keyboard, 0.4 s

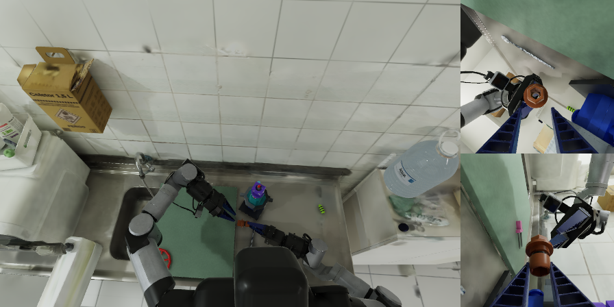R 66 1088 249, -92 6 38, -3 -100 8, 26. L -3 1067 278, 68 55 -48, 12 56 82, 38. Camera 1170, -1 88 48, 100 1 0

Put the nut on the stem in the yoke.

R> x26 L> x1
